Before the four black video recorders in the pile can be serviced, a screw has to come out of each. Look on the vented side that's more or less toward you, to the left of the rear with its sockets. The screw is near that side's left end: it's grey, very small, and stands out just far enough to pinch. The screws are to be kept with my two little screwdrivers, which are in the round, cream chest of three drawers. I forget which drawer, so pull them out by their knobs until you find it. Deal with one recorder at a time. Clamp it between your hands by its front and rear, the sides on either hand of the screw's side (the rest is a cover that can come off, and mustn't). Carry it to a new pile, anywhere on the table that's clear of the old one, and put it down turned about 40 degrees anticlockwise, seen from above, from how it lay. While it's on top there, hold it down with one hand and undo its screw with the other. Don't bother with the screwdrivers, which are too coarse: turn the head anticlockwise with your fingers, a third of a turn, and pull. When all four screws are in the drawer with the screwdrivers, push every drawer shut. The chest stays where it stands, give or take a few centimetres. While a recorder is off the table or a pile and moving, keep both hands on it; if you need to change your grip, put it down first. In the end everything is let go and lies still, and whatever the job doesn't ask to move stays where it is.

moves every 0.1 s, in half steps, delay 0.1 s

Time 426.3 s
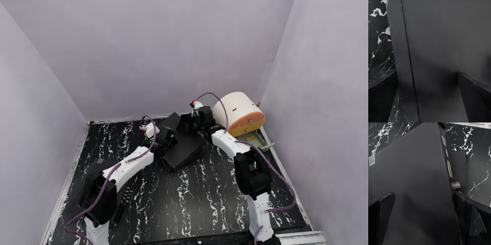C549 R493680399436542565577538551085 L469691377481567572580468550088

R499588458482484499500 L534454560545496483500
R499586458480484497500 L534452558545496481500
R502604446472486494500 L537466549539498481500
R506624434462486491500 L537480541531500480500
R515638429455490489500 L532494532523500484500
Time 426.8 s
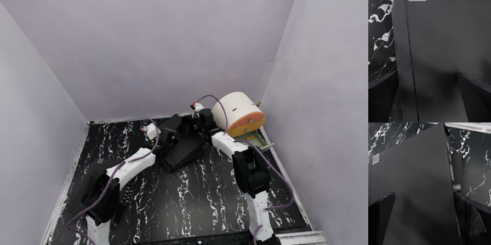C549 R493683401436538566577535554085 L469692380479561576580466550088

R515632429453490489500 L532494528521502483500
R521638425449492488500 L527510522515502487500
R519630425451492489500 L527512520515502487500
R517628423451492489500 L527512520513502487500
R515624423453492489500 L527512520513502487500
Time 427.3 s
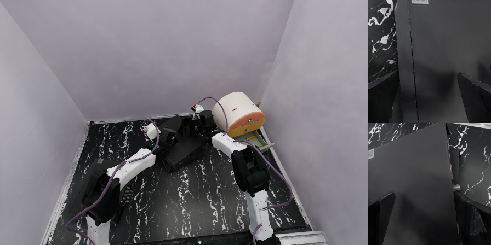C549 R494687401436540566577535553085 L469691380478560577579465550087

R536614438452500493500 L499520508509502489500
R557606452454508495500 L474530498507500488500
R557602454454510497500 L472530496507500488500
R574596467456516497500 L451528491503498492500
R585582482460522497500 L435518488500496498500
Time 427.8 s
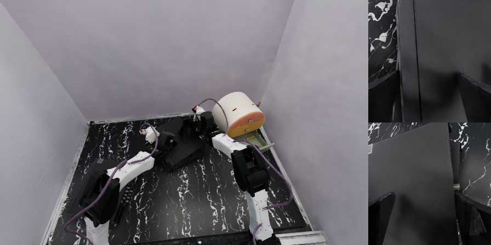C549 R495688400435541564576540551085 L468695379484559579578459547086

R595580488462526497500 L423524481496494502500
R593582488464524494500 L425520483495492508500
R591584488467524490500 L429518483493490514500
R589586488469522486500 L433516483493488518500
R589588488469522484500 L433516483493488520500
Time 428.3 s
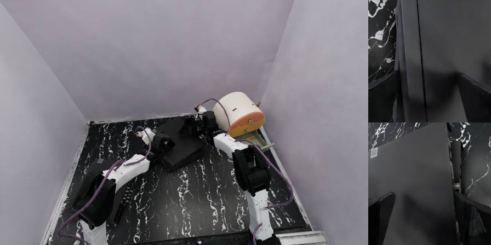C549 R496687400434540563574545549085 L468696379491559580576453544086

R589588488469522484500 L433516483493488520500
R587588488469522484500 L433516483493488520500
R581584485471520484500 L435516484493488520500
R569570489475518484500 L447516486493488520500
R537536490485510489500 L466510492497492514500
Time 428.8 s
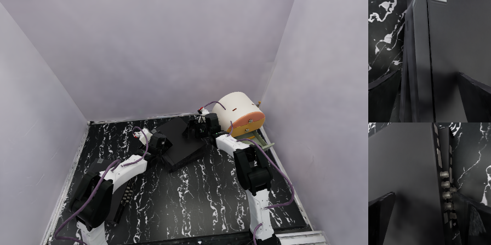C549 R503694399437546563577548541084 L462695378487559579576455546086

R505512490492502493500 L482506495499496510500
R497506488494498496500 L492502497500498504500
R491500487496496496500 L496500500502500502500
R489496487496494498500 L500498502
R485492489498494498500 L502496504502502498500
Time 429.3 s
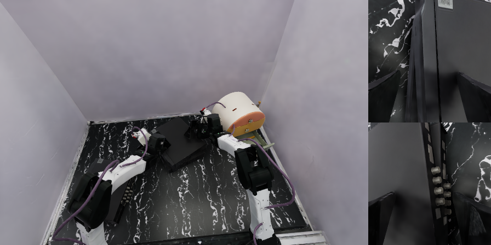C549 R503694399438546563577548541084 L461695378485559580577456547086

R483488489498494500500 L506492506504502496500
R479484489500492500500 L508490507504502496500
R479482491500492500500 L510488507506502494500
R479482491500492500500 L510488507506502494500
R480482493500492500500 L510488507506502494500
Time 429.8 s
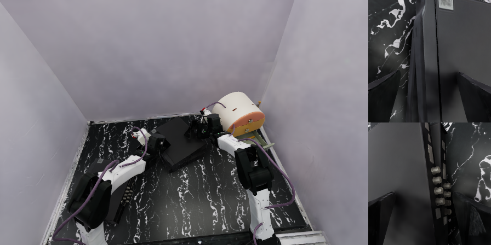C549 R503694399438546563577548541084 L461695378485558580577456547086

R481482491500492500500 L512488507504502494500
R480482493500492500500 L512488507504502494500
R480482493500492500500 L512488507504502494500
R480482493500492500500 L510488507504502494500
R482482493502492502500 L510488507504502494500
R484482497504494502500 L510488507504502494500
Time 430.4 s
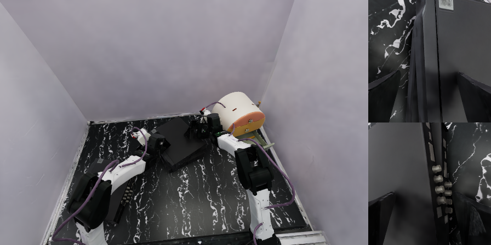C549 R502694398436547561576550541084 L461695378485558580577456547086

R488484499506496500500 L510488507504502496500
R494486504506498500500 L510488507504502496500
R498486506 L508488507
R502490504 L506488506
R502490504 L504490504
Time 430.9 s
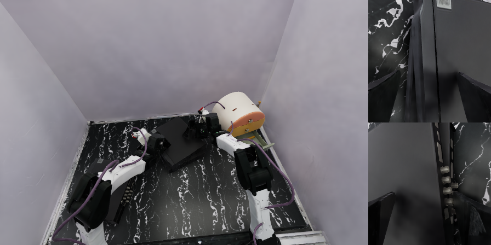C549 R500693398435547560576549543084 L461695378486558580577455546085

R502492504 L504490504
R502492504 L502492502
R502492504 L502494502
R502492504 L502494502
R502492504 L502494502
R502494502 L502494502
R502496502 L502496502
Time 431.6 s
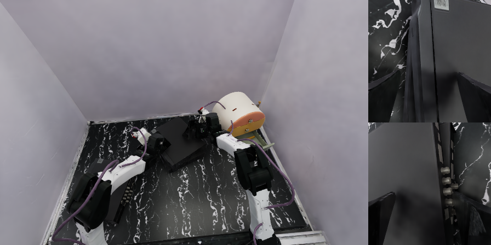C549 R500692398435546560575549544084 L462694379487557581577454545085

L502496502
R502504500
R504506500
R504506498
R502506498
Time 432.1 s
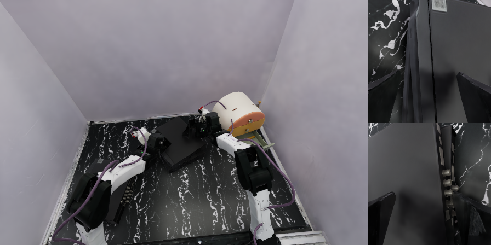C549 R500691398435545561575549544084 L462693379487557581576453545085

R500506498
R493506491 L510502505
R485506485 L517502511
R477506480 L523502516
R470508474 L523516516
R464510467494496502500 L528530506494500500500
R464512465492492503500 L530542500494504500500
R457510459487488507500 L538530503498506494500
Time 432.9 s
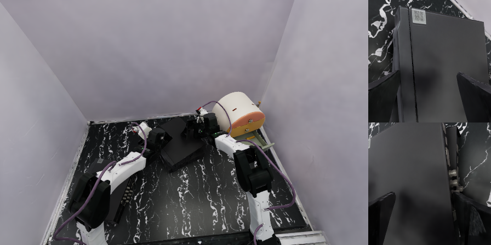C549 R498691397436545562576547545084 L464686383487552584575450543085

R449508452487484509500 L543516509503508488500
R454508447485484509500 L541510515505506488500
R458512439485484509500 L539504521509506489500
R460512435485484509500 L539506523509506489500
R463510431483484509500 L539506523507506488500
R463510431483484507500 L540506525507506488500
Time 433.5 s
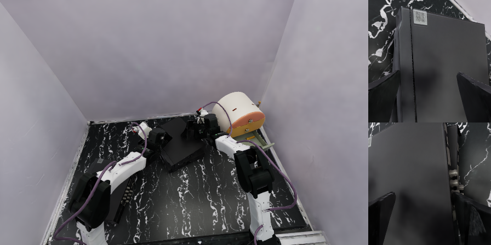C549 R499691395436544562576547545084 L464686384486552584575450543086

R462510433485484509500 L540506525507508488500
R469512448487488507500 L531522516501506492500
R477514462490492505500 L522538507494506496500
R493514481492494503500 L504548496490504499500
R507512492494498502500 L491558487486502503500
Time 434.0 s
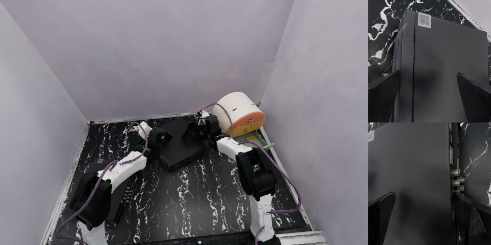C549 R500691393436545563576547545084 L464686384486552584575450543086

R510512497494498502500 L485560485486502503500
R520512501494498502500 L480562477486502503500
R524512504494496504500 L470560472486502503500
R530512508494498502500 L464550471488502503500
R531514510 L465528478494502502500
R525514510 L471512484
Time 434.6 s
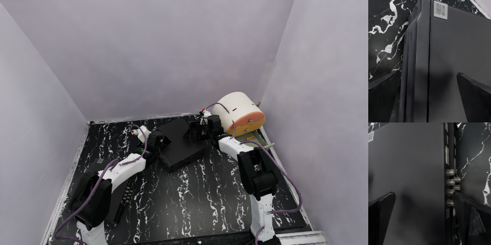C549 R504690394436544563576548544084 L460692380486556582576453545085

R514516505494496500500 L481510489
R506516502494496500500 L487516491
R498518498494498500500 L494524494494502502500
R492520493492498499500 L500528496494502504500
R489522489492498499500 L504528498494500504500
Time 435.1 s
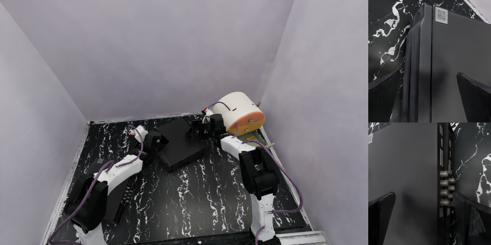C549 R505689395435543562575548545084 L460690381487555583575451544085

R487522489492498499500 L508528501494500504500
R491522491492500499500 L506528500494500504500
R491522491492500499500 L502530500492500503500
R491522491492500499500 L498538496490500505500
R491522491492500499500 L498540496490500505500
R493522491492500499500 L498544494490500505500
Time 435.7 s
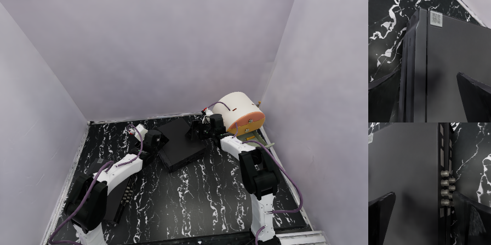C549 R504689395435543562575548546084 L460688382488553584575450543085

R494522494492500499500 L498544494490500505500
R498520494492500499500 L498542494490500505500
R500520496492502499500 L498536494492500503500
R502520496494502500500 L498520494494500504500
R502518498 L498506496
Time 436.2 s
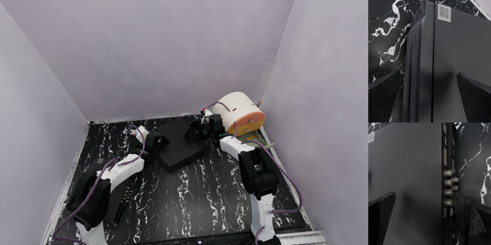C549 R503690394435544562575548545084 L460694381487557581576453545085

R502518498
R502516498
R502516498
R500510498
R500506498
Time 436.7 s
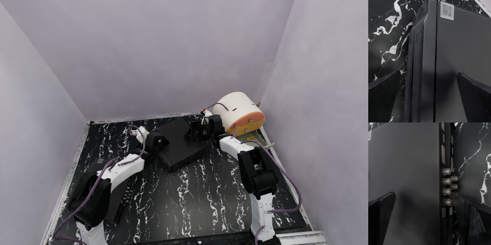C549 R503691394435545561575549544084 L460694381487557581576454545085

hold
hold
R508478495 L500462498500502500490
R517454493 L498428496498506500490
R523426482 L504414498494512500482
R528396474 L510406499494520498489
